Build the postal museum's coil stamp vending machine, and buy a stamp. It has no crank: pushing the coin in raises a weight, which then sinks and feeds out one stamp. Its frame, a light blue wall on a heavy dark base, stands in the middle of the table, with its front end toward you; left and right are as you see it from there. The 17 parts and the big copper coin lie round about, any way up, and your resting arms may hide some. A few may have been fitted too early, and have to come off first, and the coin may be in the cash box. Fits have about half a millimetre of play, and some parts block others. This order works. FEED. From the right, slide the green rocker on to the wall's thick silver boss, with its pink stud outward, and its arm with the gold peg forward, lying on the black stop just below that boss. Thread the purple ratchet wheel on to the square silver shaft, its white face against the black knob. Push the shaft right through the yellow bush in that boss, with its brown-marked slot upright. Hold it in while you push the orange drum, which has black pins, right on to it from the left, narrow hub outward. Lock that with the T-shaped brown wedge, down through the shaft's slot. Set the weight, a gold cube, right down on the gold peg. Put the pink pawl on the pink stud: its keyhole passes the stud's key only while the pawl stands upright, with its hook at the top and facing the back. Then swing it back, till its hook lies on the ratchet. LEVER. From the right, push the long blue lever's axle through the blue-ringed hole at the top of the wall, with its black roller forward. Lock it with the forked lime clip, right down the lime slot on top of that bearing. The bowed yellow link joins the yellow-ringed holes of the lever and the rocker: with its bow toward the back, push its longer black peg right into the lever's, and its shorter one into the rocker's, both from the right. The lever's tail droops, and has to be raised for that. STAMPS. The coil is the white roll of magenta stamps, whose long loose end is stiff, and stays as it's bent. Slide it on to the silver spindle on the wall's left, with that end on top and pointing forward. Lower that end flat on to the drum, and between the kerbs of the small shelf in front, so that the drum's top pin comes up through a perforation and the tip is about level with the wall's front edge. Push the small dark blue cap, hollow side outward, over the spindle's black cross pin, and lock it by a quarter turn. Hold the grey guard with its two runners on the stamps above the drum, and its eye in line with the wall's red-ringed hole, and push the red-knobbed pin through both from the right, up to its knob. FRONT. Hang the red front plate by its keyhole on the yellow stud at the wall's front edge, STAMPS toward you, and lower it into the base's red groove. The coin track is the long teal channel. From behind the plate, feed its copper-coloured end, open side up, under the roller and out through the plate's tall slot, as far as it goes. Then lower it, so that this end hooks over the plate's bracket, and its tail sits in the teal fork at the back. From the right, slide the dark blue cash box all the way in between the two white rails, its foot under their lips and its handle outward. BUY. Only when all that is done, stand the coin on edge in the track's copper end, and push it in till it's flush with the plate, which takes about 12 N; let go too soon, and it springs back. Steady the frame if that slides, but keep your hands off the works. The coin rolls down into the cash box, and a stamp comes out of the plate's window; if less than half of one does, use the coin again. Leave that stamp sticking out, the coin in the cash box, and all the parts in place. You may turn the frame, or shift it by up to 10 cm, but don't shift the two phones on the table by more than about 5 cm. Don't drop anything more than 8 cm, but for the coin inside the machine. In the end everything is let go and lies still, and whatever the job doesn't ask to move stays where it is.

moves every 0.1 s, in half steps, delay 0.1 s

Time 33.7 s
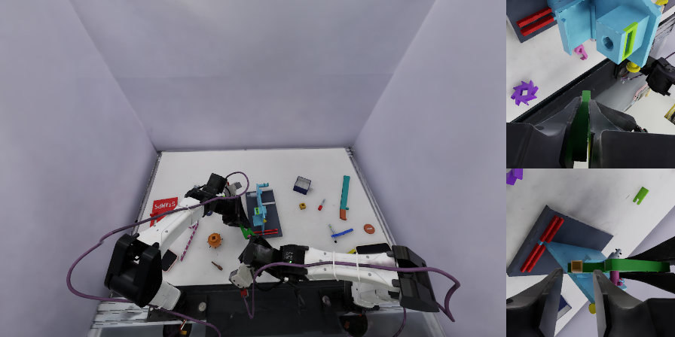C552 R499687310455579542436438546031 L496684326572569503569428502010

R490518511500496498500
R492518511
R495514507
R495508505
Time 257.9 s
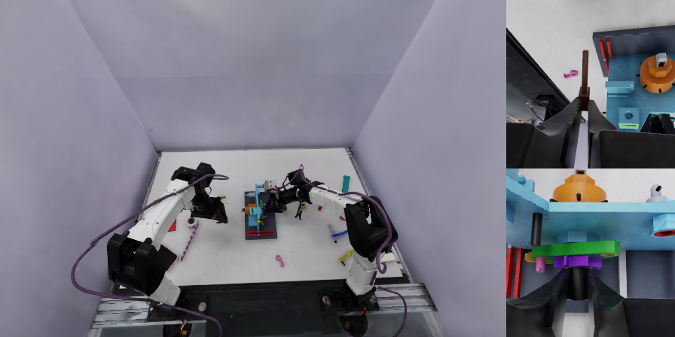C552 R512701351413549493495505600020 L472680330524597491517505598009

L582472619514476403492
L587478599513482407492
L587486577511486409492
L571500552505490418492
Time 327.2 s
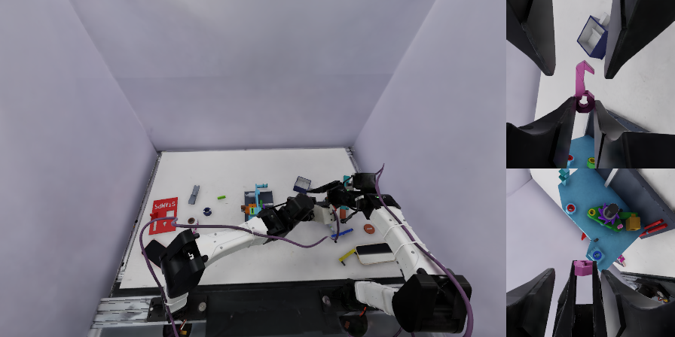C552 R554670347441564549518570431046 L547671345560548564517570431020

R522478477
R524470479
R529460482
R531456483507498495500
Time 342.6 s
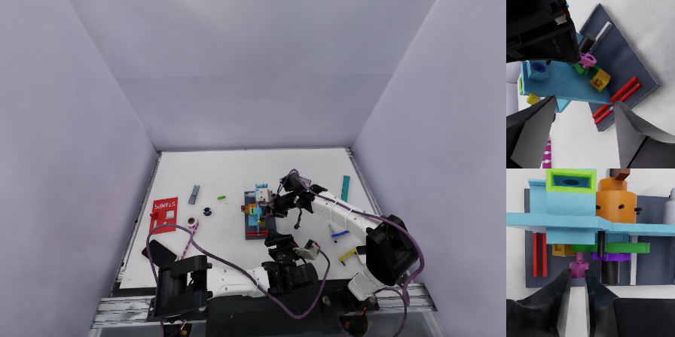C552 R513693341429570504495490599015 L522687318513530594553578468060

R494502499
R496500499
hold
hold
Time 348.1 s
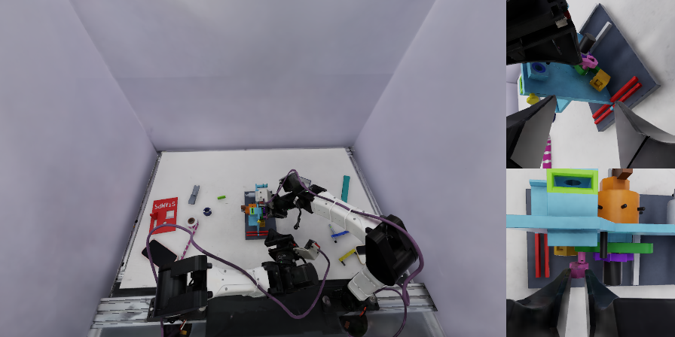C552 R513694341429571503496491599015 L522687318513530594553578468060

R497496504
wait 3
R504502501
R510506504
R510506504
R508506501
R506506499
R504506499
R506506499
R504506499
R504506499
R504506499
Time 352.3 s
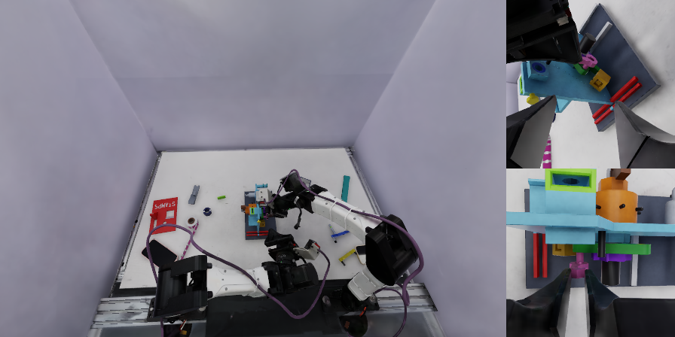C552 R513694341429570503495490599015 L522687318513530594553578468060

R494500501
R494500501
R496500501
R496500501
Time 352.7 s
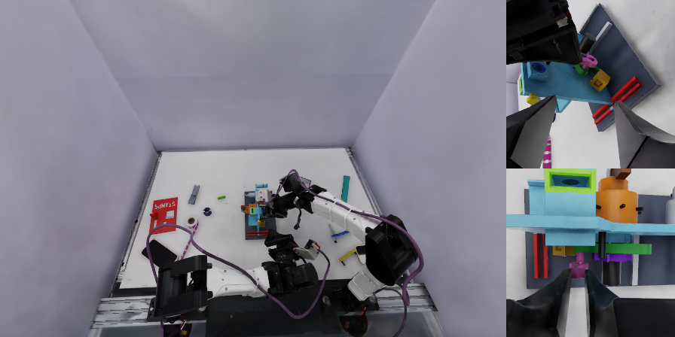C552 R513694341429570504496491599015 L522687318513530594553578468060

R496500501
R496500501
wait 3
R504500503
R510498504
R510498504
R510498504
R510498504
R510498504
R506498501
R504498499
R504498499
R504498499
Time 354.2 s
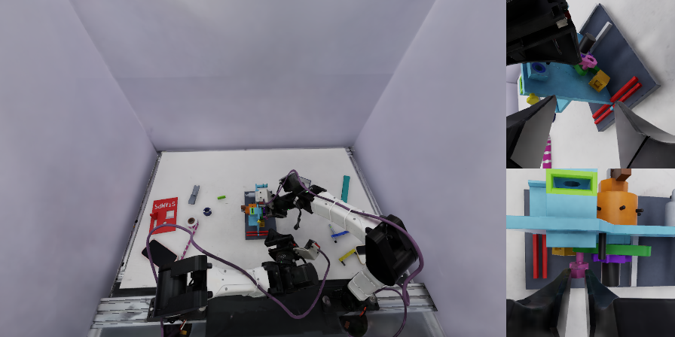C552 R513694341429570504495490599015 L522687318513530594553578468060

R504498499
R503500496
R502500498
hold
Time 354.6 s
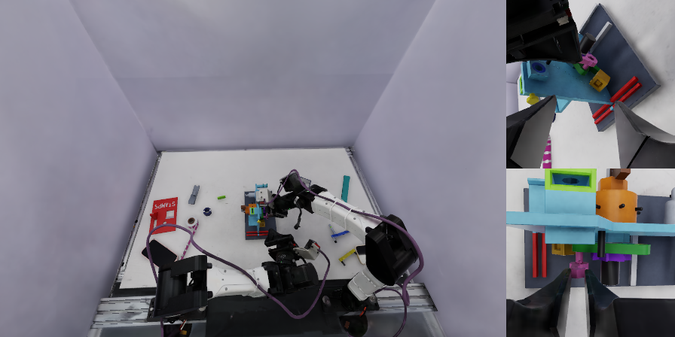C552 R513694341429570503495490599015 L522687318513530594553578468060

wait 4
R498496500
R498494498500502498490
R498496498
R496494499
R496494499
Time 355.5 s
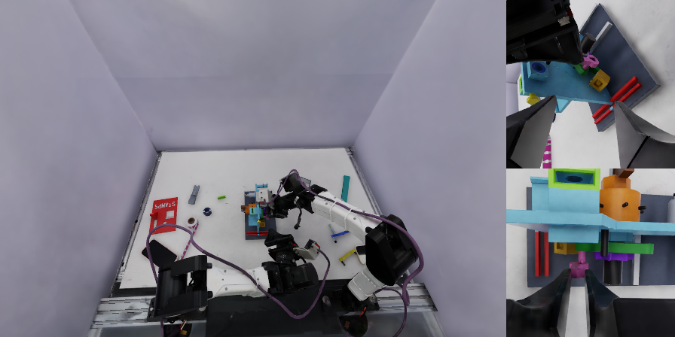C552 R513694341429570503495491599015 L522687318513530594553578468060

R496494501
R496494501
R498494502
R499494504
R499494504
R499494504
R497494504
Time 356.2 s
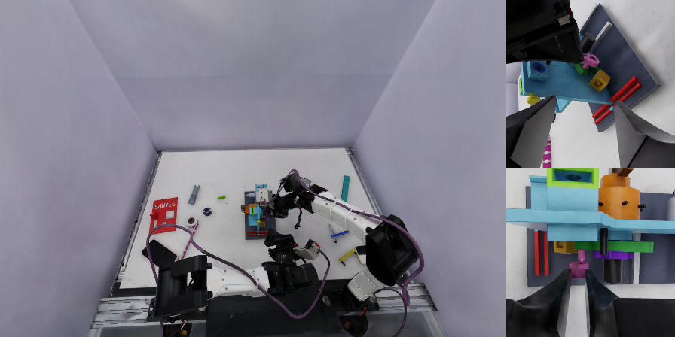C552 R514694341430571503496491599015 L522687318513530594553578468060

R498496502
R496496501
hold
hold
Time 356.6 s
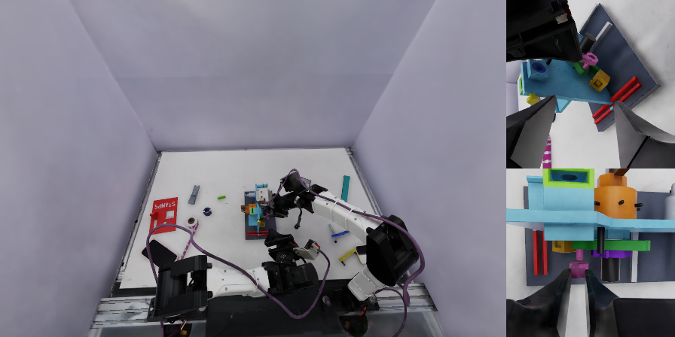C552 R514693341430571504496490599015 L522687318513530594553578468060

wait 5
R496502499
R496502499
R494504499
R494504501
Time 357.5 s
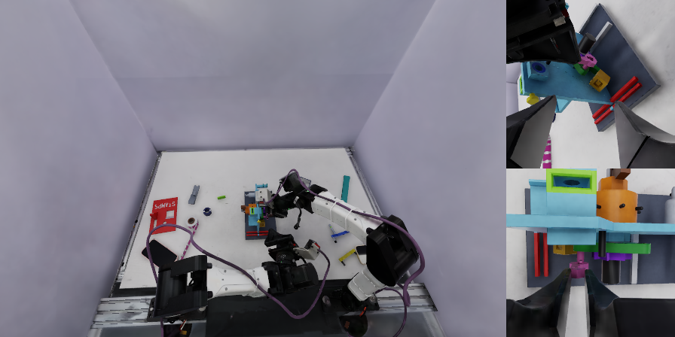C552 R513693341430571504496490599015 L522687318513530594553578468060

R493504503
R493504503
R495504503
R495504503
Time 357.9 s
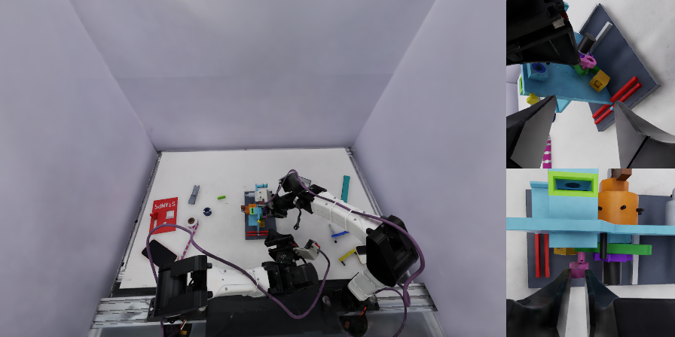C552 R513693341430571504496490599015 L522687318513530594553578468060

R495504503
R495504503
R495504503
R495504503
R495504503
R497504504
R497504504
R497504504
R497504504
R498502502
hold
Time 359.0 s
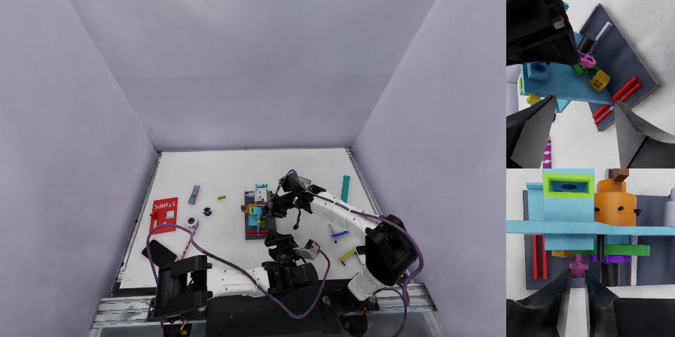C552 R512694341430571505496490599015 L522687318513530594553578468060

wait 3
R498500498
R496498497500498502490
R490498496
R486498496
R484500497
R484500497
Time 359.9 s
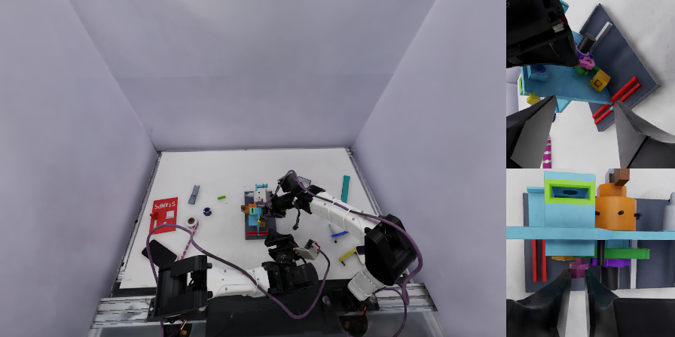C552 R511694341429570504495489599015 L522687318513530594553578468060

R490500498
R494498499
hold
hold
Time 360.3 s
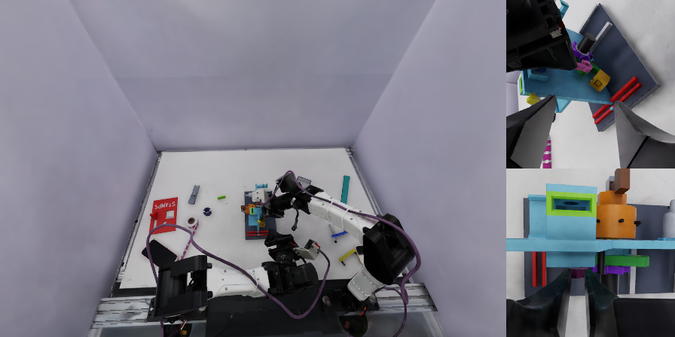C552 R510694341429570504495489599015 L522687318513530594553578468060

R500500502492502499490
R503498505486502498490
R503498507480502499490
R505498505478500500490
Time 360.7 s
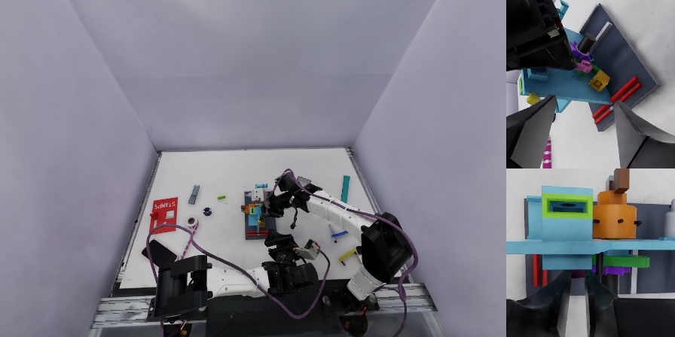C552 R510694341430571502495492600015 L522687318513530594553578468060

R500500500500500500490
R500500500500500500490
hold
R503500505
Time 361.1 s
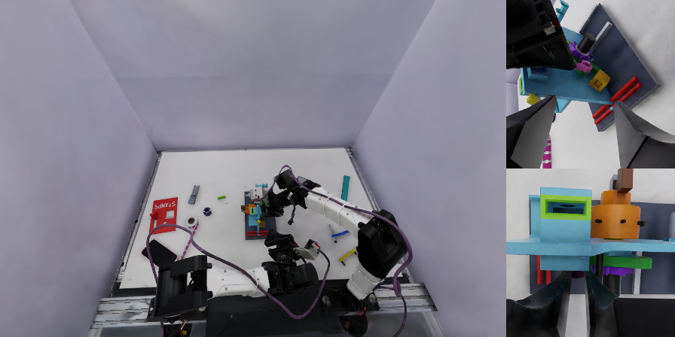C552 R510694341431572499494496600015 L522687318513530594553578468060

R503500505
R503500505
R503500505502502500514
R503500505502502500505
R503500505
R504500513506504499500
R507502509
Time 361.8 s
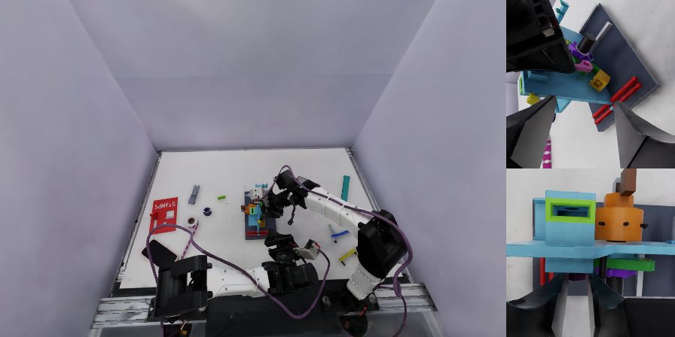C552 R509693341430572498493497600020 L522687318513530594553578468060

R505502507
R505502507
R503502505
R503500505
R510494502
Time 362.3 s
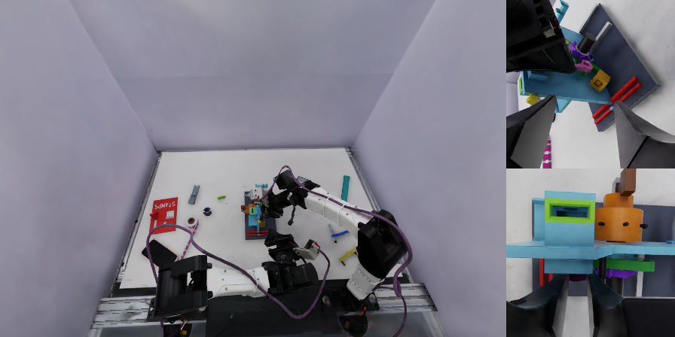C552 R509694341431572498493497600019 L522687318513530594553578468060

R519488497500500498500
R527478496
R535468496
R545458499
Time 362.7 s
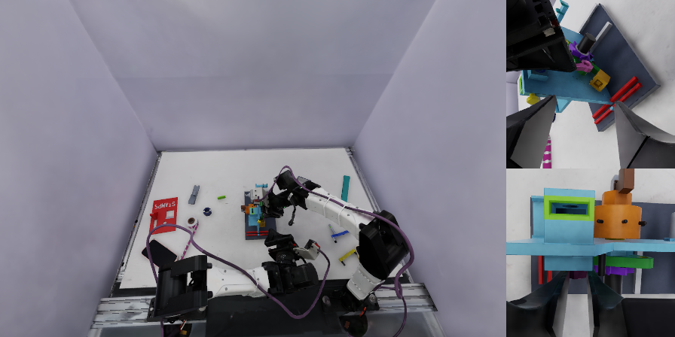C552 R510693341431572500494495600019 L522687318513530594553578468060

R551450498498498500500
R536460488494496499500
R524470479492494501500
R511482471490492500500
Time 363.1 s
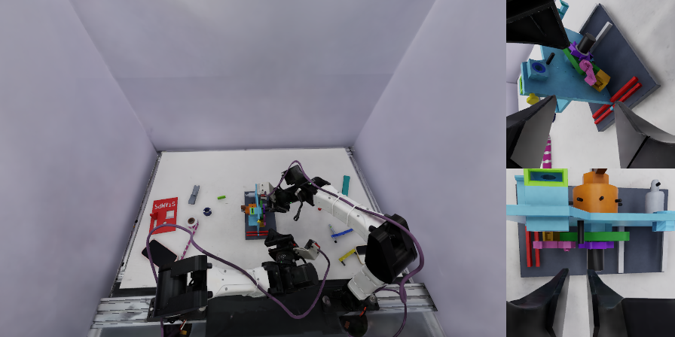C552 R516688345431572506497490599019 L522687318513530594553578468060

R509490471488492500500
R506490473488494500500
R506490473488494500500
R506490475488494500500
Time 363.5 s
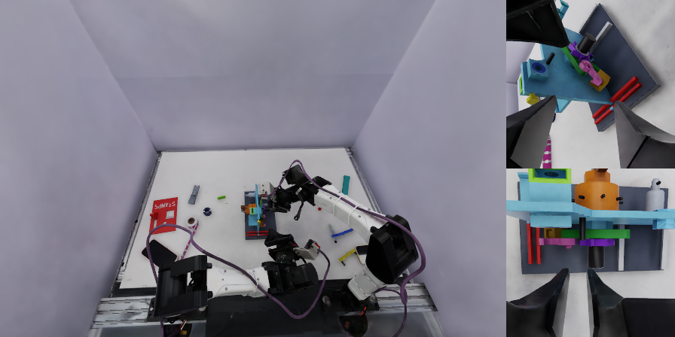C552 R516687344431573505496490599019 L522687318513530594553578468060

R503490478489496502500
R505496483492496501500
R502500486494498501500
R501502492
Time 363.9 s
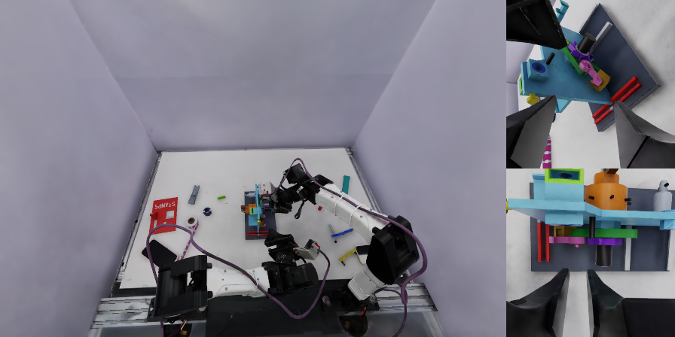C552 R517686342431572501494494600019 L522687318513530594553578468060

hold
hold
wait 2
R518484489494500497500 L473520492479510515500
R536468475487498494500 L446542485458518532500
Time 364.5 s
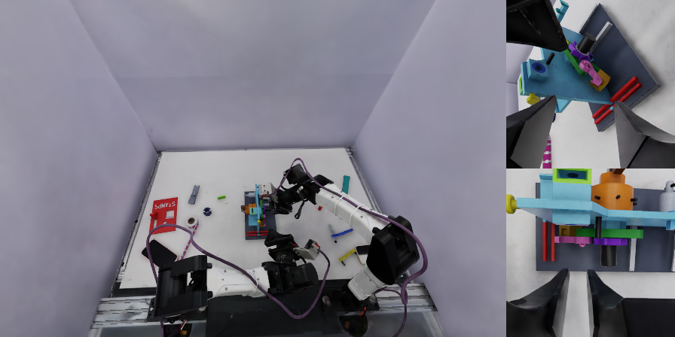C552 R517686341431572499494495600019 L522687318513531594553578467060

R513454484497494508493 L407552471438522543500
R479446495509488522493 L375552460430522547500
R463486488517486533492 L348552439421518548500
R461524488518486539500 L332556420415514549500
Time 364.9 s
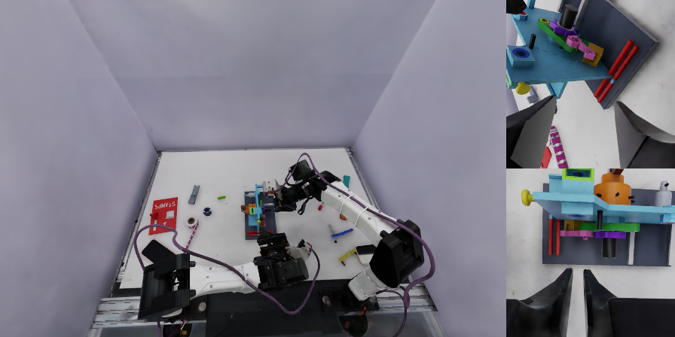C552 R519679340428569498493495600012 L512691316515553583537575445060

R476558476520486542500 L322554400411510549500
R478562474521484544500 L314550387410504546500
R486552473527486547491 L310540374408496542500
R490538474533486548491 L311528364407490538500
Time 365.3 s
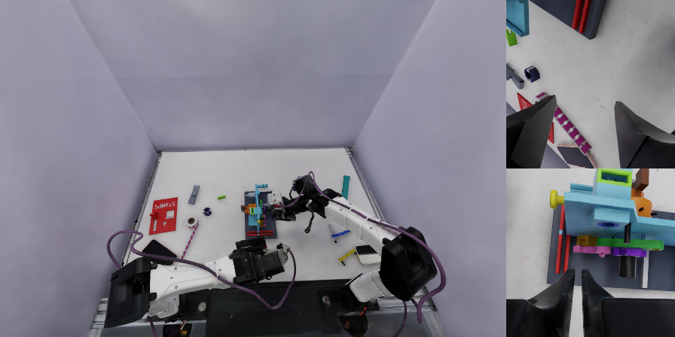C552 R517689333418557496488489599007 L490695305506581558523555420060

R495530469535486546500 L320512360407476524500
R495524469537486544500 L328498359409464514500
R499520469540486543500 L363486383424452496500
R502516472540488541500 L396480406438446484500
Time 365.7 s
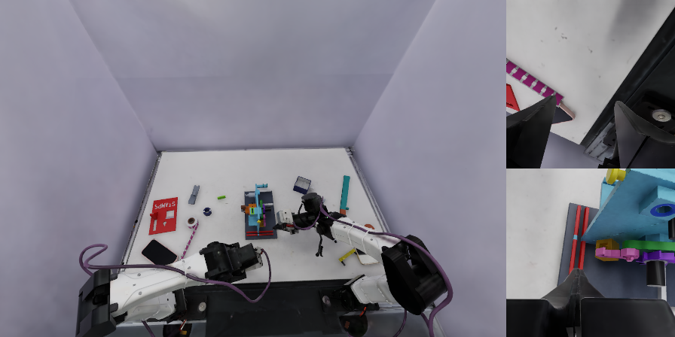C552 R519697326409541497486476596000 L468695291497597524530524408060

R505508485543492537500 L436480443460444471500
R504498499545496534500 L462482470473442465500
R498496526544502529500 L482476509494440461500
R497500546541506525500 L491470541507438457500
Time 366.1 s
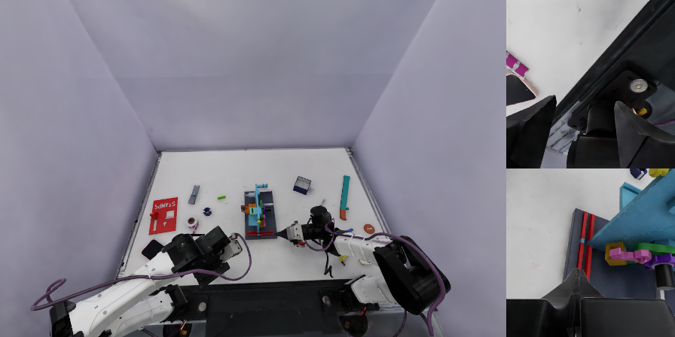C552 R521700322403526500488457590000 L458690288509599513559505419060

R491508555533510520500 L490454575525436455500
R487512555530514517500 L491438606544434454500
R471520530517508511500 L478414624557436459500
R459528514507506505500 L466398634567436462500
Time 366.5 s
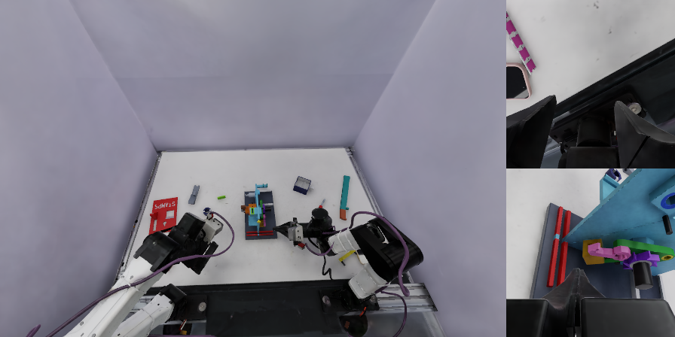C552 R520703329402517505494444583000 L452684299518593531584502446060

R467518507 L441384628570436469500
R475506506 L426374622573438475500
R490502513500508500500 L407364603576438484500
R494504511498508500500 L397354587577440488500
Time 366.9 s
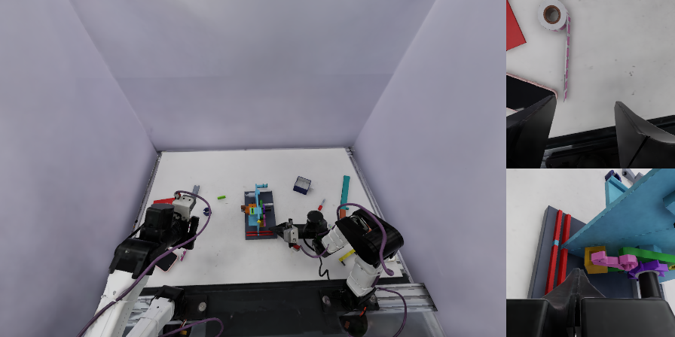C552 R516706330401515505495441581000 L441670316511576564598503481060

R494506509496508499500 L395356562572444495500
R497508506496508499500 L396360544567448499500
R497510504496506499500 L415380527554460503500
R498510500 L429400515544466503500
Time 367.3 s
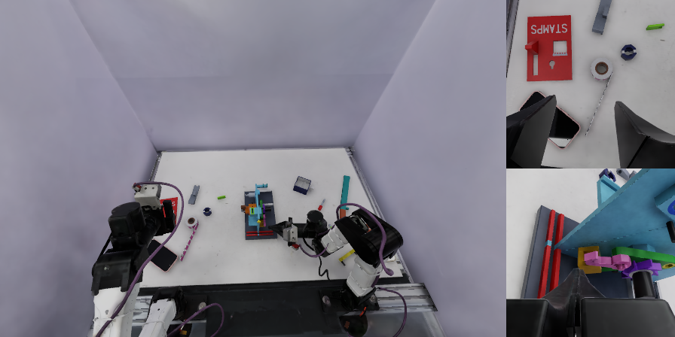C552 R515705331401515507497441581000 L425653323489553584599502512060

R500508498 L460428512532480503500
L480448511522490502500
L494464511516498501500
R501504496 L496472510512498500500
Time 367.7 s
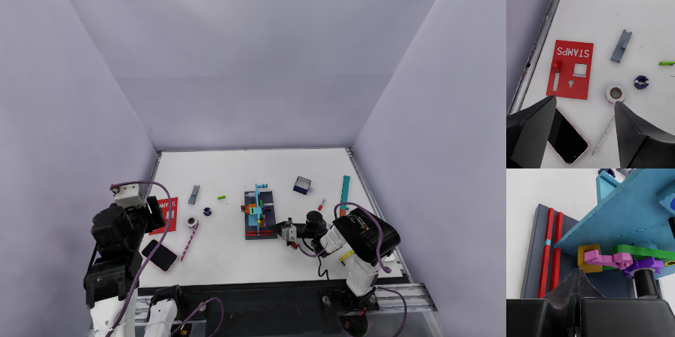C552 R515706331402515509498442581000 L418645323478542588597502523060

R501504496 L496472510512500500500
R501504496 L498474510512500500500
R501502496 L499476508510500500500
R501502496 L501482506508500499500
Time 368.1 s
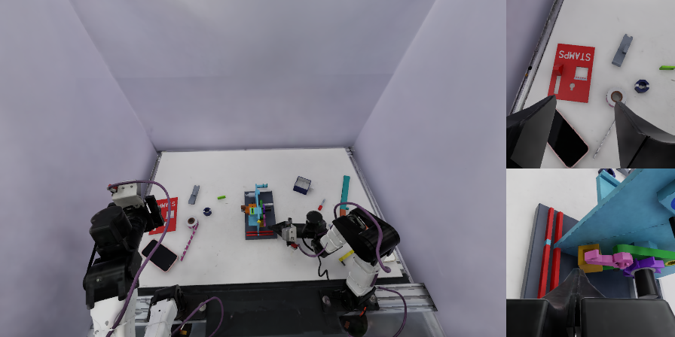C552 R515706331402515509498442581000 L417643324477539589597502524060

R501502496 L501490504
R501502496 L502496502
R501502496
R501502496
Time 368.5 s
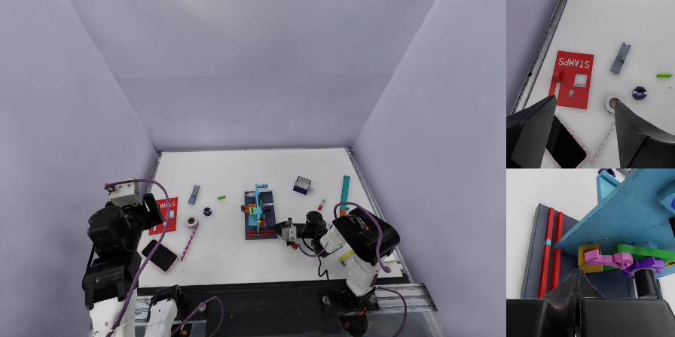C552 R515706331402515509498442581000 L417641325477536590597501525060

hold
L502504498
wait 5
R496502497500498498500
R491506494499496496500
R487506494499494496500
R484502497
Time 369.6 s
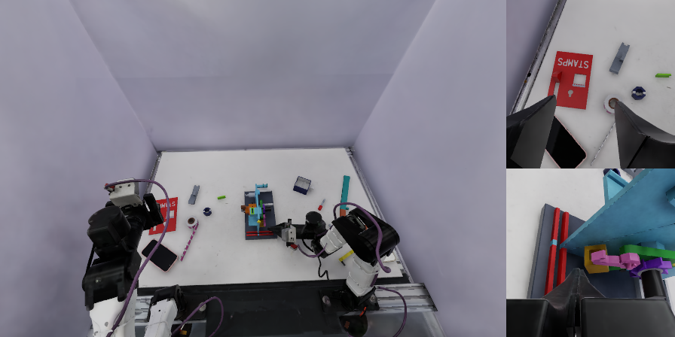C552 R515707330402517507496444583000 L417641325477536590597501524060

R483494507
R479488515506500501500
R484484524508502501500
R491482531506504501500
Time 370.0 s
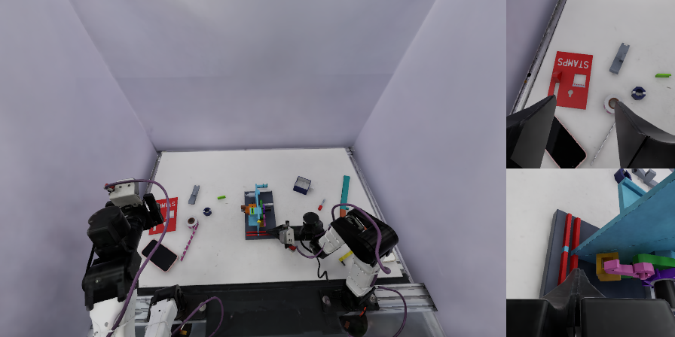C552 R513708328402518504493445583000 L417641325477536590597501524060

R497482532506506501500
R499478532506506501500
R499470532508506501500
R499468530508506501500
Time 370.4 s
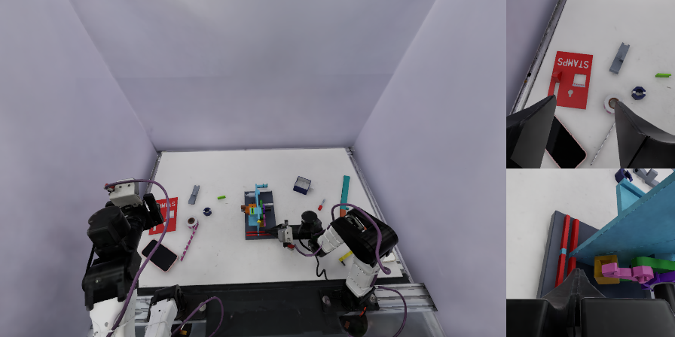C552 R512708328402519503492446584000 L417641325477536590597501524060

R497464530510504504500
R498466528510504504500
R500470528508504503500
R500464526510504504500
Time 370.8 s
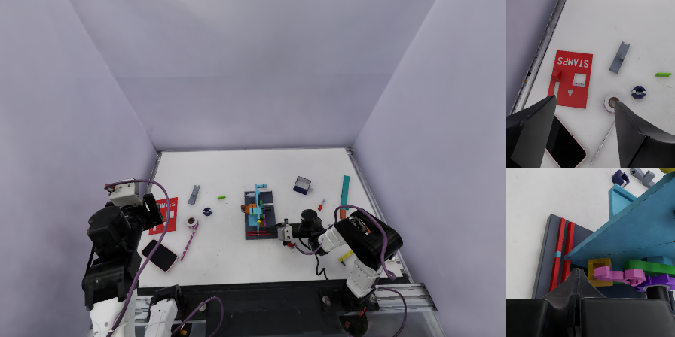C552 R511706329402519503492446584000 L417641325477536590597501524060

R500460526510504504500
R500462524510504504500
R500462526510504504500
R500464526508504501500
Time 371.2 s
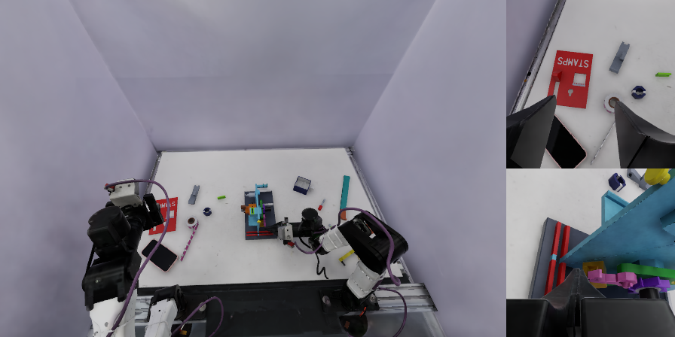C552 R511704329402519503493446584000 L417641325477536590597501524060

R500466526508504501500
R500468526510504504500
R502476525508504503500
R502480523508504503500
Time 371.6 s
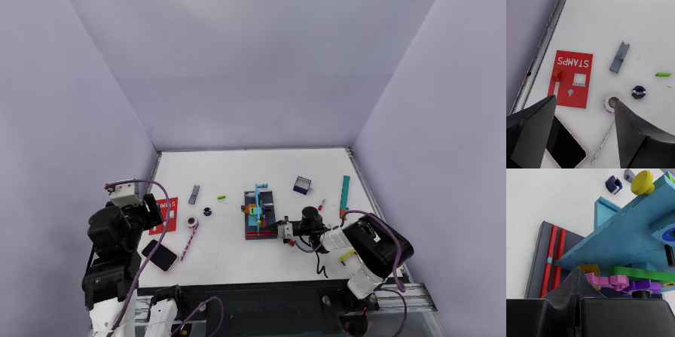C552 R511702330402519503492446584000 L417641325477536590597501524060

R502480523508504503500
R502480523508504503500
R501480520508504503500
R499484516508504501500
R500488514506504501500
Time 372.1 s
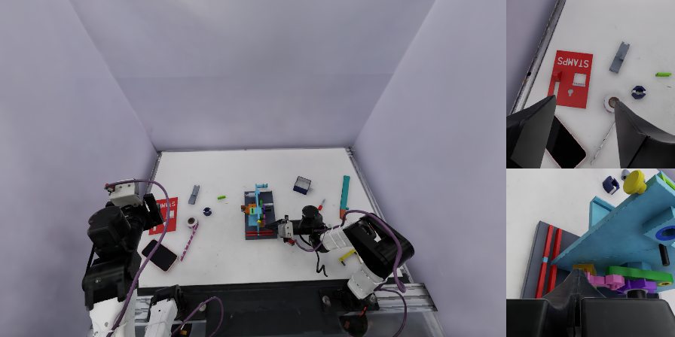C552 R511701331402518504493445583000 L417641325477536590597501524060

R502492512504504501500
R503500507
R500504498
R499504496
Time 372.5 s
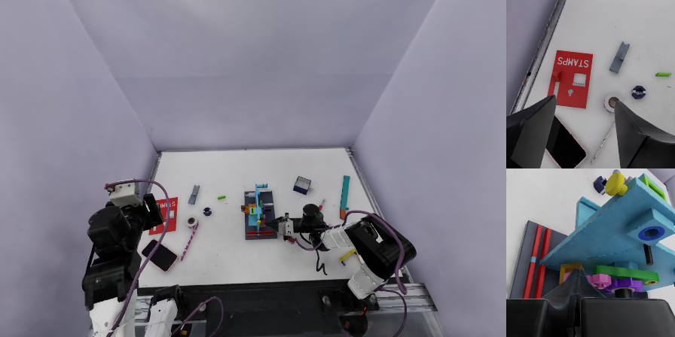C552 R511699333402517506495443582000 L417641325477536590597501524060

R499504496
R499504496
R499504496
R499504496
R499504496
R501504496
R500504498
R502504498
R501504496
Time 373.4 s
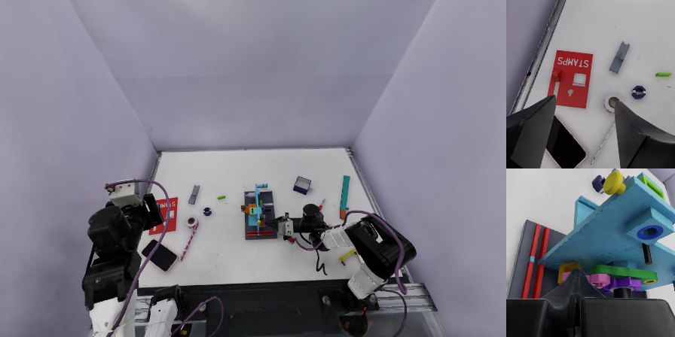C552 R511699333402517506495442582000 L417641325477536590597501524060

R501504496
R501504496
R503504496
R502504498
R511500496502500500500
R521498495
R520508489502498500500
R514514486
